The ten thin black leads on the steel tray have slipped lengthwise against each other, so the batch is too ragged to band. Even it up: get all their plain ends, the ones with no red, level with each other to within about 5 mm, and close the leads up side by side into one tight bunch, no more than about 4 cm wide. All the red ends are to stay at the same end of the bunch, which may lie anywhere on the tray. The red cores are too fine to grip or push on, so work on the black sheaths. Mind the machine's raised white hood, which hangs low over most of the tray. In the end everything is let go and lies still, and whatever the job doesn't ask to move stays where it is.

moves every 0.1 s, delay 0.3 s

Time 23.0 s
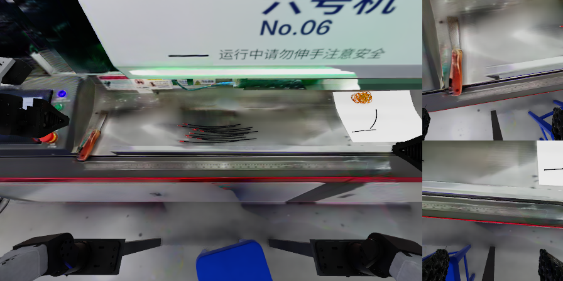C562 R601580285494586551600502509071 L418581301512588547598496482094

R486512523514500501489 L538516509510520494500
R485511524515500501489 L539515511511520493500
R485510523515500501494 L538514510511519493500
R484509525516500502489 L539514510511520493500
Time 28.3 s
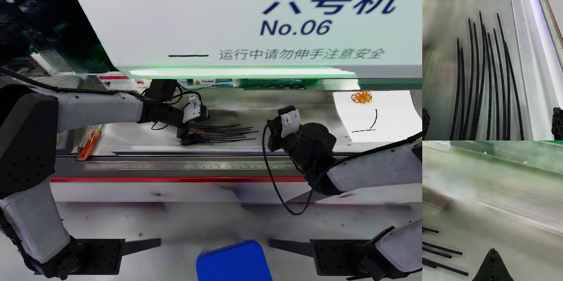C562 R551627333466536587592494539000 L502630324582557499498501400094

R503510516 L499512504502499504495
R503511513500501500500 L499511505502498504495
R503513512 L499511505502498504500
R505512510 L499511505503498504500
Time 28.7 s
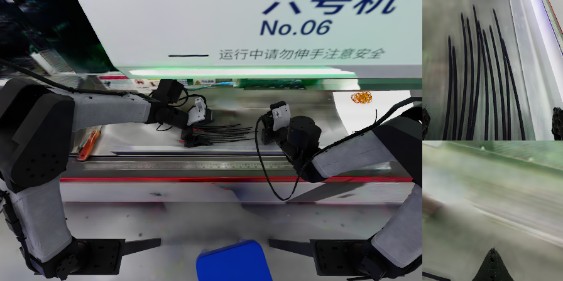C562 R549632340466536587592494538000 L504634324581558496496500400093

R506508508 L499508505503498503500
R506507507 L499507506503498503500
R506508505 L499507506503498502500
R506510505 L499508506503498502500
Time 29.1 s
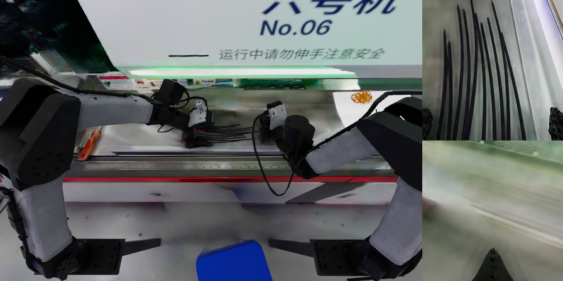C562 R548636343466537587592494538000 L504636323580559495495499400090

R507511504 L499508507504498502500
R507509504 L499506507504498502500
R507507503 L499505507504498502500
R507507502 L499504507504498502500
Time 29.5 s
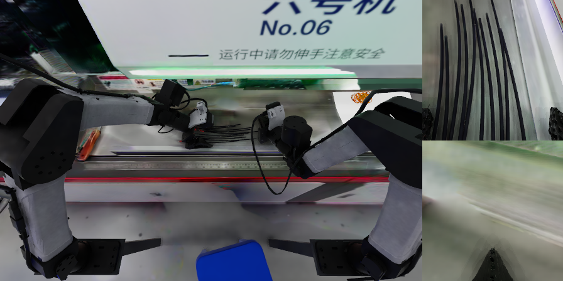C562 R548638344466536587592494538000 L504638323580560495495498400090

R507507501 L499504507504498502500
R508507501 L499503507504498502500
R508507501 L499503507504498502500
R508507501 L499503506504498501500
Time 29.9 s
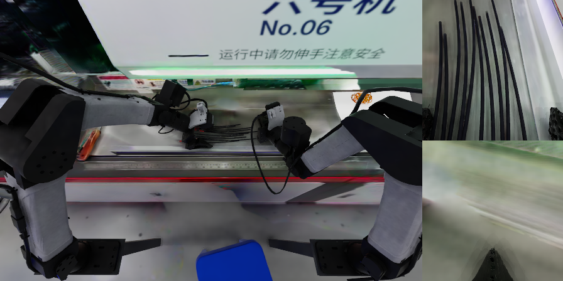C562 R548638345466535587592494538000 L504638323580560495495498400090

R507507501 L499502504503499501500
R505507500 L499502502
R503507499 L499503499
R502507498 L499502499
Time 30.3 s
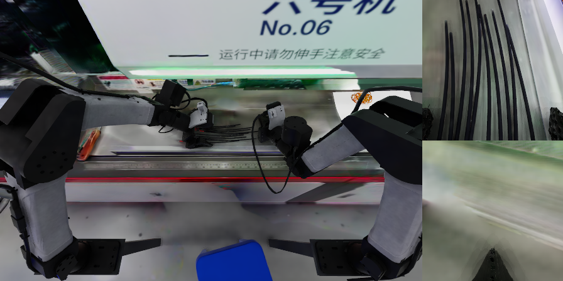C562 R549638345466534588592494538000 L504639325579561498496501400090

R502507498 L499502498
R502507498 L499502498
R502507498 L499502498
R502507498 L499502498
R502507498 L499502498
R502507498 L499502498
R502506498 L499502498
R502506498 L499502498
R502506498 L499502498
R501506498 L499502498
R501506498 L499503499499500497487
R501506498 L499503499499500493487
R501506498 L498503500499500490480
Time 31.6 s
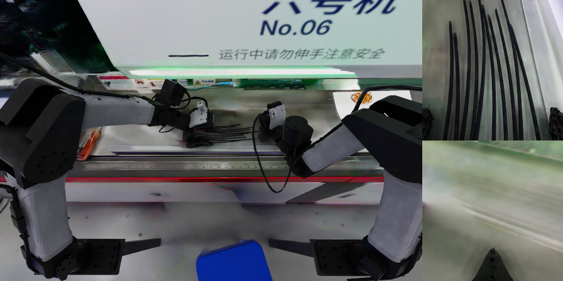C562 R549638346466534588592495538000 L504639325579561499497502400090

R501506498 L498503501498500488486
R501506498 L497503503497499487479
R501506498 L496502506497498487486
R501506498 L495502508497496488481
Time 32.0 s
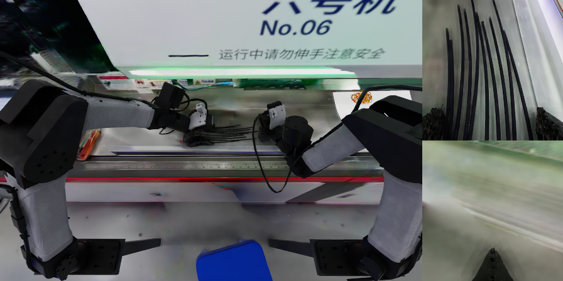C562 R549638346466534588592495538000 L505639324583555497494504400067

R501506498 L494502510498495488487
R501506498 L494502512498493492485
R501506498 L494502514498491495491
R501506498 L494502516498490498495
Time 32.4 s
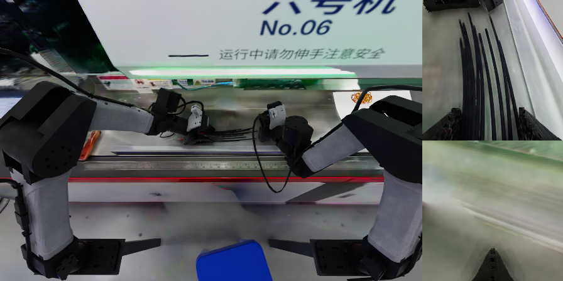C562 R549638346466534588592495538000 L506639323590544496494503400042

R501506498 L494502517498489500500
R501506498 L494502517498488501500
R501506498 L493502516498489501500
R501506498 L493502514498491501500
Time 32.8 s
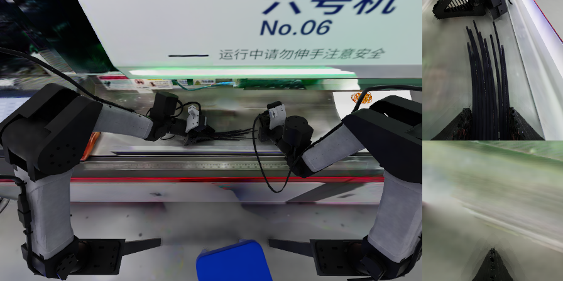C562 R549638346466534588592495538000 L506639324593538499498503400030

R501506498 L494502513498492501500
R501506498 L494502511498493501500
R501506498 L494502510498494501500
R501506498 L494502509498495501500
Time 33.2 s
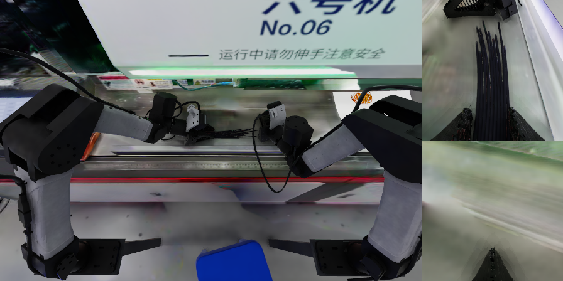C562 R549638346466534588592495538000 L506639326593537504503503400030

R501506498 L494502509498495501500
R501506498 L494502508498496501500
R501506498 L495502506499497501500
R501506498 L497502504
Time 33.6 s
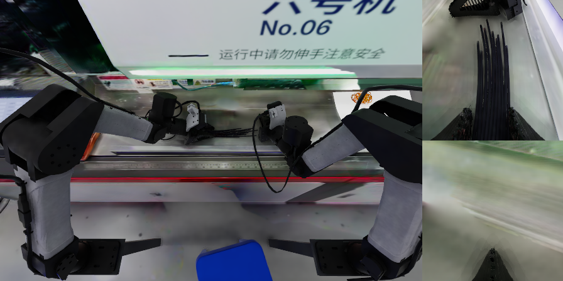C562 R549638346466534588592495538000 L506639326593537506505503400030

R501506498 L498501502
R501506498
R501506498
R501506498
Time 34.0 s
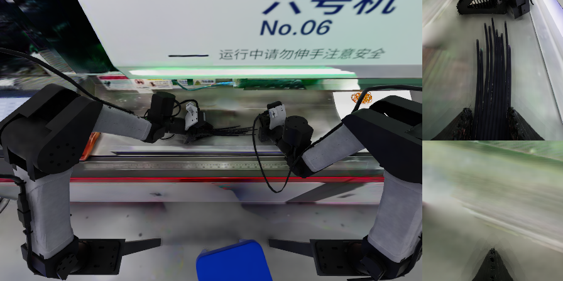C562 R549638346466534588592495538000 L505639328592538508508502400030

R499504492498502499500 L499501500500502501500
R498502486498504500500 L499501500500505501500
R493502486498505500500 L499501499499507501500
R490502488498506499500 L500502499500509500500
R481502488498503499500 L501502495499508500500
R473502489 L502502493499506500500
R470501491 L502502493499505500500
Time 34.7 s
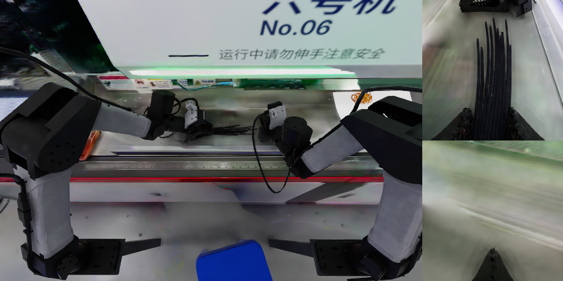C562 R550638346469534589594494534000 L504639329592539506506502400030

R470501493 L502501494499504499500
R471502494 L502501494499504499500
R471502495 L502501494499503499500
R471502494 L502501494498503500500
